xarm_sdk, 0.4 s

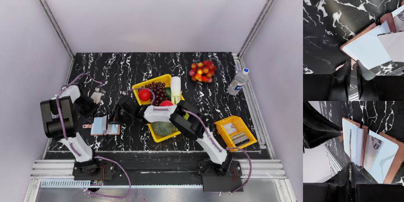R 234 250 55, 18 81 -55, 4 -57 -82, 2. L 251 356 30, -2 -21 -98, -51 -84 19, 9. Camera -172 14 963, 50 1 -86, 0 -100 -1
right.set_servo_cartesian([233.6, 250.4, 55.3, -124.1, -8.0, -7.4])
right.set_gripper_position(15)
left.set_servo_cartesian([251.4, 356.3, 30.2, 169.0, -5.1, -30.6])
left.set_gripper_position(85)

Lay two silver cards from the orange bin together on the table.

right.set_servo_cartesian([254.9, 234.5, 78.5, -124.2, -8.1, -10.8])
right.set_gripper_position(0)
left.set_servo_cartesian([288.4, 320.7, 97.7, 155.0, -10.1, -15.9])
left.set_gripper_position(504)
